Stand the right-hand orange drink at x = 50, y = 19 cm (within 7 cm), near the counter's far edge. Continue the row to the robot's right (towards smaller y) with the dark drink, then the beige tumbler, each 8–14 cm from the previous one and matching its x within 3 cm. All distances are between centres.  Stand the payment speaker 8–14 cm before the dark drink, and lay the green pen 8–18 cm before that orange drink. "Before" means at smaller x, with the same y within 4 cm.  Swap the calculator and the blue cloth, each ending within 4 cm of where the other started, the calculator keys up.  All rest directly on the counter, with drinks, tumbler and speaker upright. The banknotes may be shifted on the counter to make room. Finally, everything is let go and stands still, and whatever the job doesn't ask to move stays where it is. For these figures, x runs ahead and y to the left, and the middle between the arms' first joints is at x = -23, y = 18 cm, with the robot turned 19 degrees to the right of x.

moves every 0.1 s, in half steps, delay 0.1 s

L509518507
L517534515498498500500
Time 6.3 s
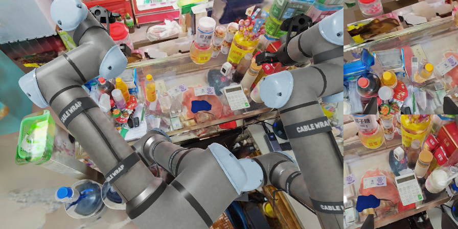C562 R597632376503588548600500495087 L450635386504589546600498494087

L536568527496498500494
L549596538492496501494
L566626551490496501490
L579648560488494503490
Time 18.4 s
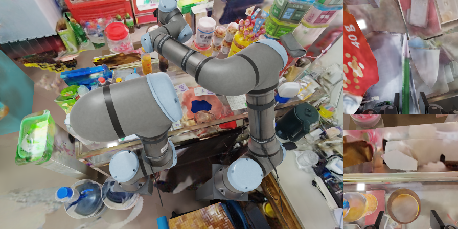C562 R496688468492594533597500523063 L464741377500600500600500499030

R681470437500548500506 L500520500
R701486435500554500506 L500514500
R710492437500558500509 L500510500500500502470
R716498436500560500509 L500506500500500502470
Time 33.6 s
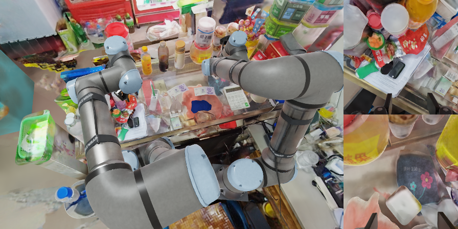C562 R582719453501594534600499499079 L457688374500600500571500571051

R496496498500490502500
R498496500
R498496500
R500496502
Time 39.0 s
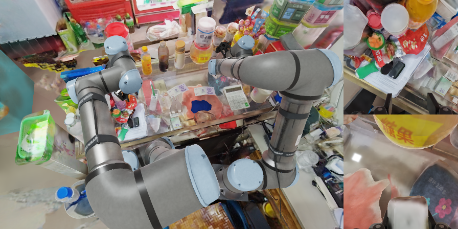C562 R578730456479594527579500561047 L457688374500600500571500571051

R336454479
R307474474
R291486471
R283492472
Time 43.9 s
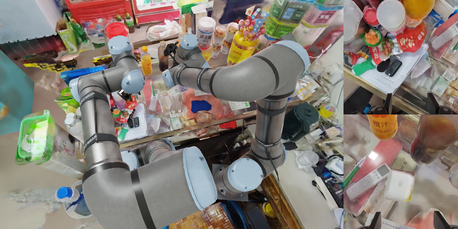C562 R512720439479595521558495581071 L463690375500600500566500575051

R684486465500396478490 L674556544500454500512
R698496472500402480492 L688564547500448500511
R709502475501408482494 L699568550500446500509
R713508479501416484494 L703574550500444500510
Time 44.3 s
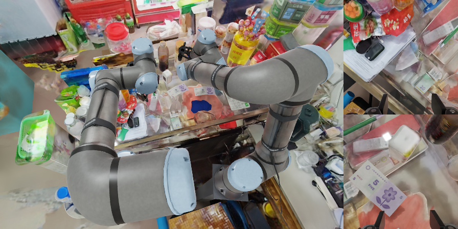C562 R534718435480597513519491598061 L484697381500600499550501586063

R715510480501424484495 L705578549500444500509
R717514482501424484495 L703584550502444500510
R717516484501424484500 L703588550502444500509
R717516484501416482494 L701592548502444500510
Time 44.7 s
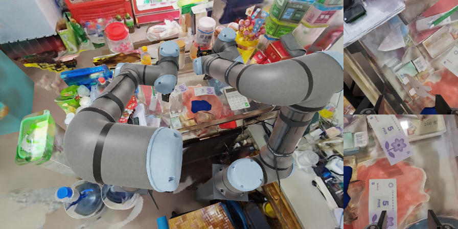C562 R560720433484598507485491598056 L508706387500600500529501596072

R718516488501410482495 L701594548500444500509
R718518488500408480494 L692596546500446500510
R720520488500406480494 L686596545500448500508
R714528488500408480494 L664588539500454500508
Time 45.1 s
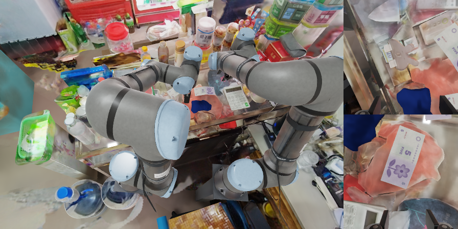C562 R587722432490599503450493586051 L531717393500600500506500600080

R706536489500408480495 L641578533500460500506
R670550490499422482495 L604560524500470500500
R638560493499436486500 L574542516500480500500
R592558494499456490500 L545526510500488500500
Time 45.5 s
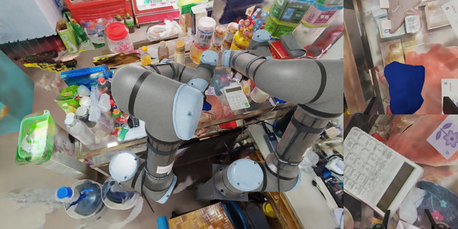C562 R610726431498600501422498563046 L547726397499600500490500600087

R558552497500472494500 L525514506500494500500
R532538499500486496500 L514508503
R516526499500492498500 L506504502
R508516497 L504502502
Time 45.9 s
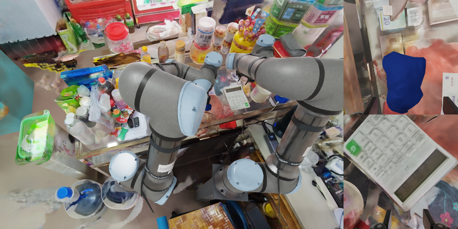C562 R616732431500600500416500554045 L550727397499600499488500599087

R504508498
R502506498
R502504498
hold
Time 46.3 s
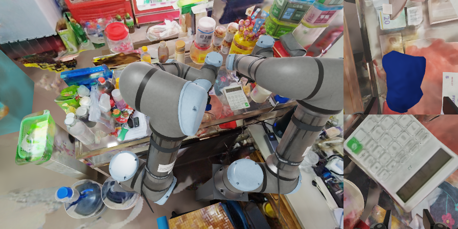C562 R617733430500600501415500553045 L550728397499600500488500599087

hold
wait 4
R502514506 L502518498
R507530513 L504536496
R509552517 L503558494500504500500
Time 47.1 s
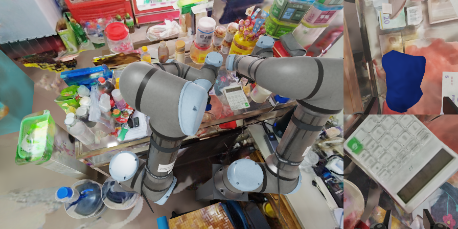C562 R617734430500600500415500553045 L550728397500600500488500599087

R510566519 L505576492
R507568515 L503586492
R505564512 L503592492
R503552508 L502588494
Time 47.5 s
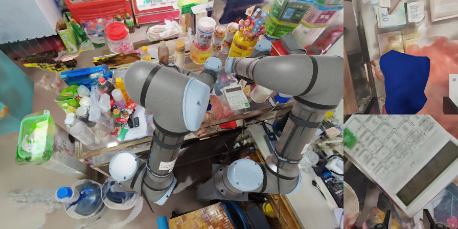C562 R618742432500600500415500553045 L551737397500600500489500599087

R502540504 L502582496
R500526502 L500566496
R500516500 L500550498
R500508500 L500530498500500500482
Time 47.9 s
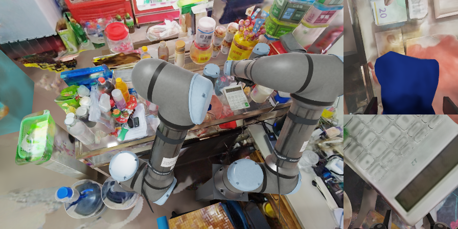C562 R618746433500600500415500553045 L551746396500600500489500599087

L500516498500500500482
L500504498500500500477
L500498498500500500477
L498494498500500500483
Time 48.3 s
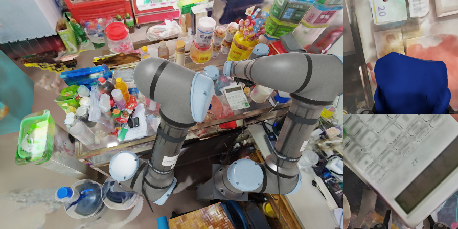C562 R618747433500600500415500553045 L551748396500600500489500599073

L498492498500500500484
L498490498500500500474
L500488498500500500474
L500488498500500500460
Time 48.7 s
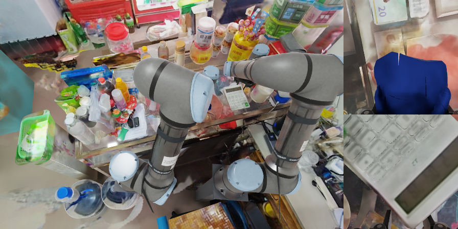C562 R618747433500600500415500553045 L551747396500600500489500599073

L500490498500500500460
L500490500500500500460
L500492500
L500494500
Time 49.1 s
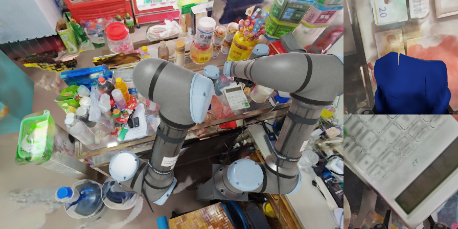C562 R618747433500600500415500553045 L551747396500600500489500599073

L500494500
L500496500
L500496500
hold
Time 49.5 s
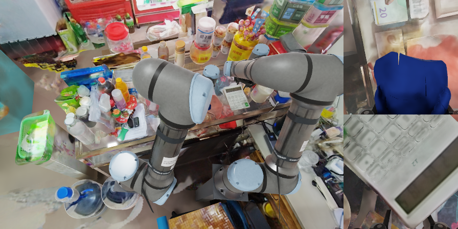C562 R618747433500600500415500553045 L551746396500600500489500599073

hold
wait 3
L493482509
L488462519
L480442544500508500490
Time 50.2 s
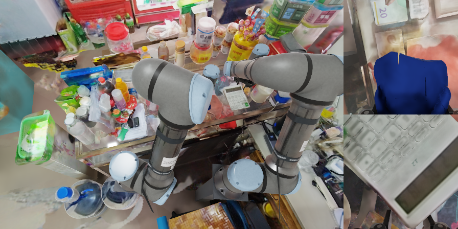C562 R618747433500600500415500553045 L551745396500600500489500599073

L471426567500514500490
R493500493500498500500 L458428600500528500490
R487500485500494500500 L444434627500540500490
R478500474500488500500 L425460635500544500460
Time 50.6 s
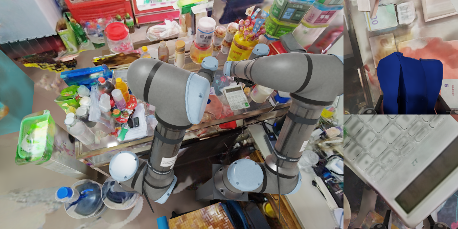C562 R618747432500600500415500553045 L547737405500600500497500600061

R469502466500482500500 L409484634500546500460
R467502461500478500500 L403510614500540500460
R467502461500478500500 L404524598500534500466
R483500463511512491517 L424526570500524500470
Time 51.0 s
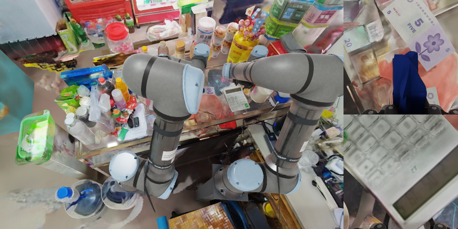C562 R615747429500600501411500546045 L537734421500600500515500599027

R500500470523546484517 L444522549500516500473
R522502472534578473534 L464516529500510500473
R536504473539600467534 L479512516498504500473
R555506481539610459532 L489508509
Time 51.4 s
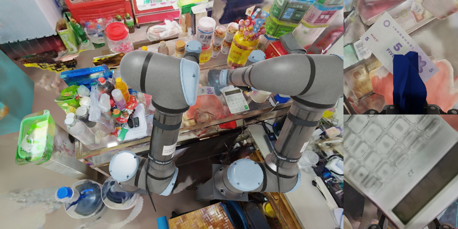C562 R615747425509599509422501563062 L530737426500600500522500598027

R569506486538614455525 L494506504
R559508489527588464515 L496504502
R547510488520560474508 L498504502
R537510465511534485500
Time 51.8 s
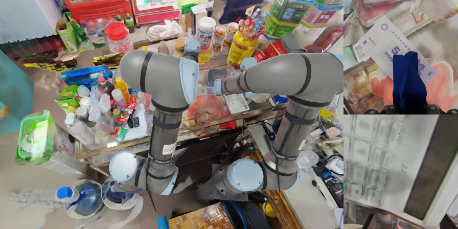C562 R623747424531594514456501590087 L530737427500600500522500598027

R531508443505516492500
R528506423502508496500
R527502410
R510500423
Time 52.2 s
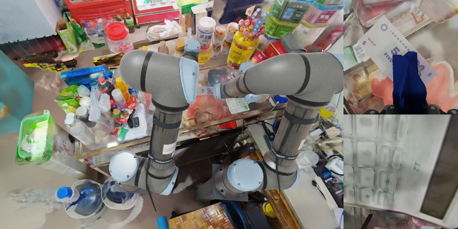C562 R626748417535593514462500593087 L530737427500600499522501598027

R491500439
R462500449
R438500455500502500500
R403504448493510519500
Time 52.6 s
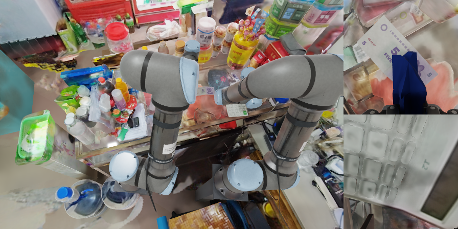C562 R625748410535593514463500593087 L530737427500600499522501598027

R377506438487516535500
R354508430482526556500
R339506423479534568500
R331504426483538560500
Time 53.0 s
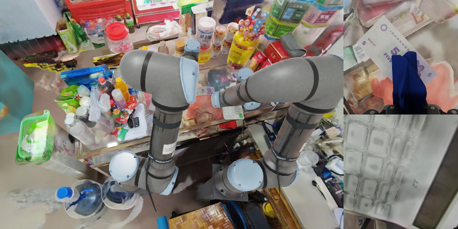C562 R610749403520598508470499595087 L530737427500600499522501598027

R328502430488542547500
R326500438490540531500
R327500446495536518500
R346500458497528510500
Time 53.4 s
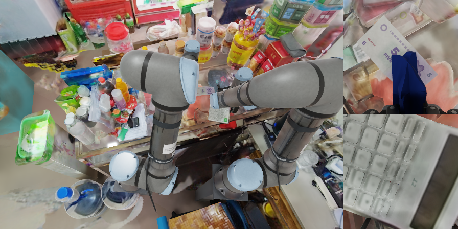C562 R589749395502600501487499599087 L530737427500600499522501598027

R365500469498520504500
R396500478498514502500
R418502485498508500500
R447502490
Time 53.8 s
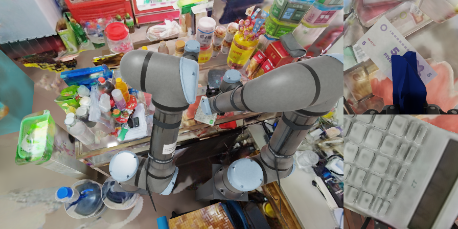C562 R573749392500600500495500600087 L530737427500600499522501598027

R467502493
R484502495
R492502495
R498500496
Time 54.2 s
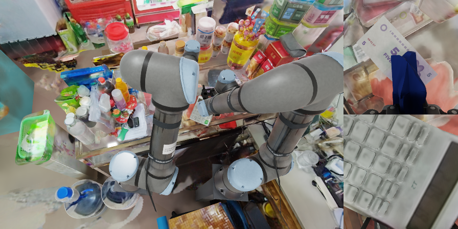C562 R569749391500600500496500600087 L530737427500600499522501598027

hold
hold
hold
hold
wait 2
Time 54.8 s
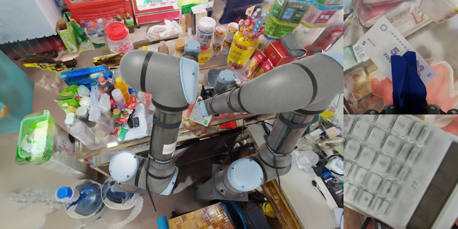C562 R569749391500600500496500600087 L530737427500600499522501598027

hold
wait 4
R504482500
R508462499
R507444483500514500500
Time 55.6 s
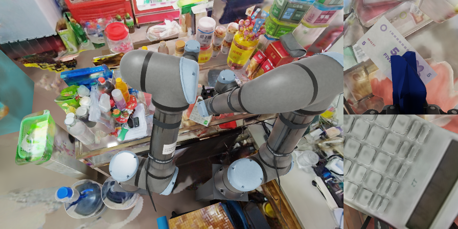C562 R570748391500600500496500600087 L530737427500600499522501598027

R504432472500526500500
R492440450500552500500
R482452429500574500500
R469466414500592500500
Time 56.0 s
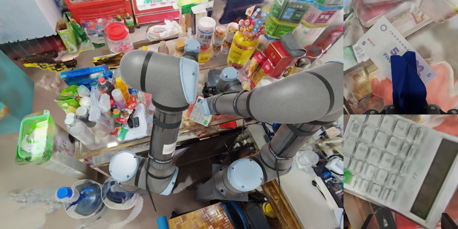C562 R570741387500600500510500599087 L530737427500600499522501598027

R462478403500602500500
R460486403500600500500
R460490407500596500500
R468494422500580500500
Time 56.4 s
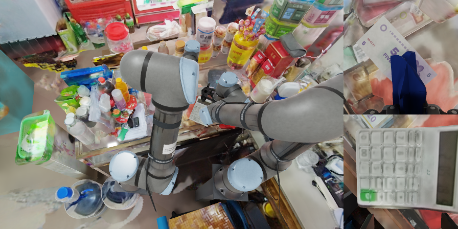C562 R565738376500600500550500587087 L530737427500600499522501598027

R473496436500564500500
R482498455500544500500
R488498471500528500500
R493500483500516500500
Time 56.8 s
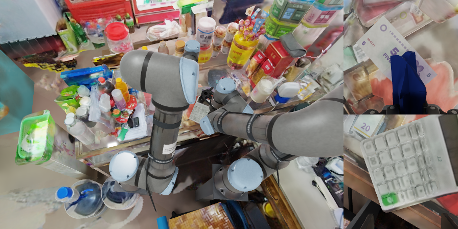C562 R562737369500600500570500572087 L530737427500600499522501598027

R497500490500508500500
R498500494
hold
hold
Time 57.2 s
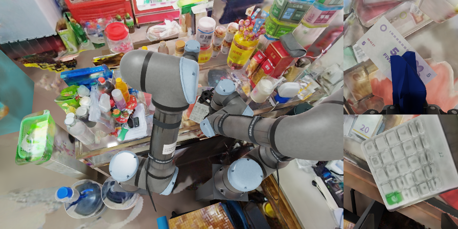C562 R562737368500600501572500569087 L530737427500600499522501598027

hold
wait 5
R502522498
R504544496
R503564494
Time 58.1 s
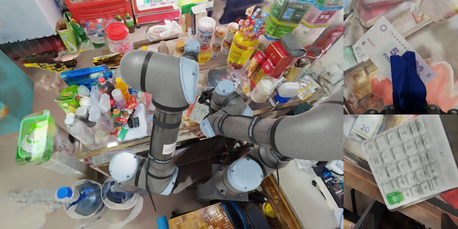C562 R562738368500600500572500569087 L530737427500600499522501598027

R503576494
R504566496
R502554498
R499536508
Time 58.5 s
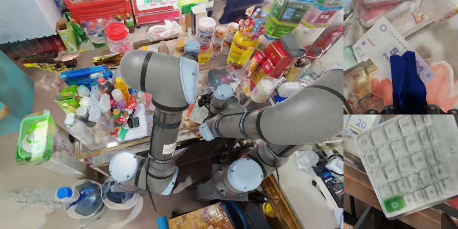C562 R562747367500600500572500569087 L530737427500600499522501598027

R497522516
R504512530500486500500
R509504541500472500500
R517502555500456500500
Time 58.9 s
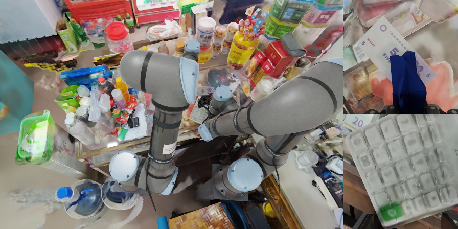C562 R562749369500600500570500571087 L530737427500600499522501598027

R523500562500444500500
R521500564500442500500
R519500561500444500500
R514500553500452500500
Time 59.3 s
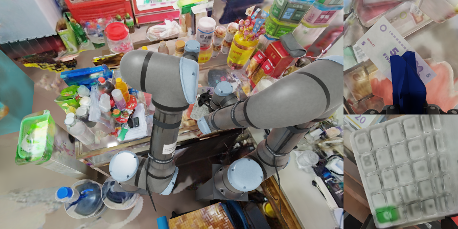C562 R565749376500600500552500585087 L530737427500600499522501598027

R510500545500460500500
R507500532500472500500
R504500522500482500500
R503500512500490500500
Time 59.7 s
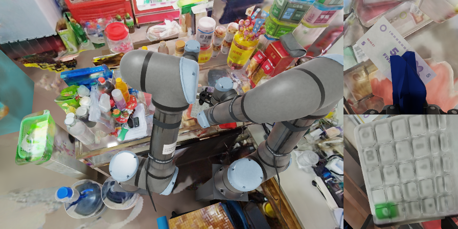C562 R566749381500600500538500592087 L530737427500600499522501598027

R500500506
hold
hold
hold
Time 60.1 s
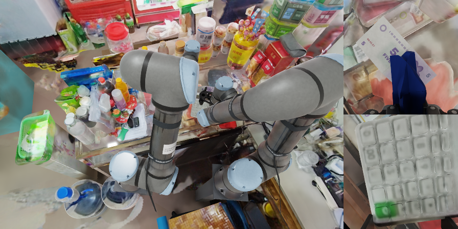C562 R566749382500600500536500593087 L530737427500600499522501598027

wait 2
R508478497
R514458495
R532418493500504500500
R548388494502506502500
R574360496504514504500 L504476500
